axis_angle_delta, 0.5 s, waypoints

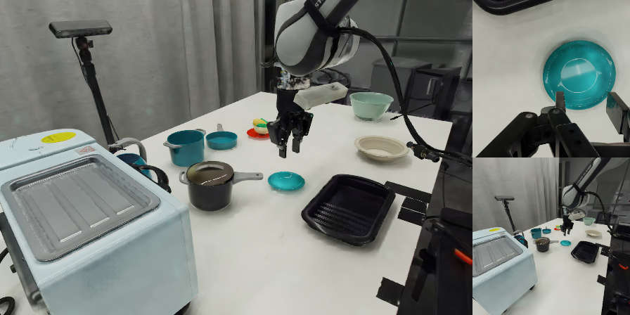R 557 -137 99, -3 1 -100, 36 93 0, 44. Camera 294 502 435, 50 -74 -46, -84 -55 -3

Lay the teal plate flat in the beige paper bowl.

position: -1.4 -2.0 0.5; rotation: 0.12 -0.17 -0.98 12.5; gripper: 4.4
